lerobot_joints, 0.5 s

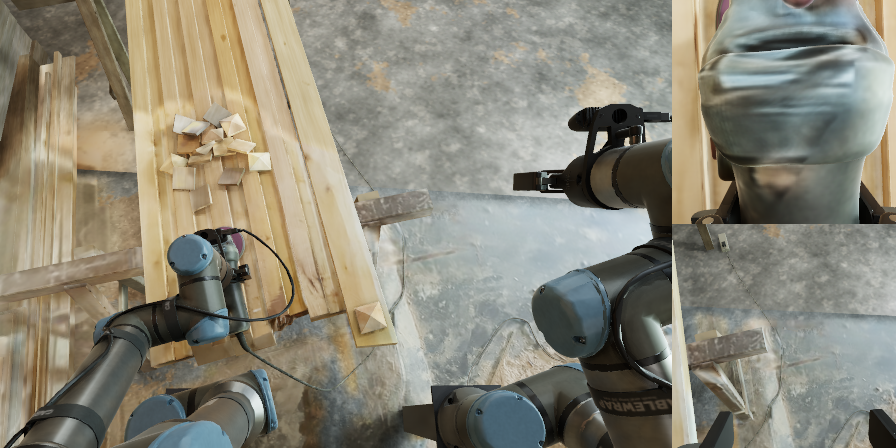R joints -72 -53 -112 -77 83 16, 372 -370 436, 50 0 -87, -1 -100 -1, 88. L joints -74 -78 -151 -33 91 2, 327 264 48, 15 4 -99, 23 -97 0, 69. Camera 26 -23 1014, 43 1 -90, -1 -100 -2
{"right_j1.pos": -72.4, "right_j2.pos": -53.2, "right_j3.pos": -111.9, "right_j4.pos": -77.2, "right_j5.pos": 82.6, "right_j6.pos": 16.1, "right_grip.pos": 100, "left_j1.pos": -74.4, "left_j2.pos": -77.9, "left_j3.pos": -151.4, "left_j4.pos": -33.3, "left_j5.pos": 90.7, "left_j6.pos": 2.1, "left_grip.pos": 79}

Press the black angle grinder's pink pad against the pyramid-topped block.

{"right_j1.pos": -72.4, "right_j2.pos": -53.2, "right_j3.pos": -111.9, "right_j4.pos": -77.2, "right_j5.pos": 82.6, "right_j6.pos": 16.1, "right_grip.pos": 100, "left_j1.pos": -74.4, "left_j2.pos": -77.3, "left_j3.pos": -151.0, "left_j4.pos": -34.5, "left_j5.pos": 90.7, "left_j6.pos": 2.2, "left_grip.pos": 29}
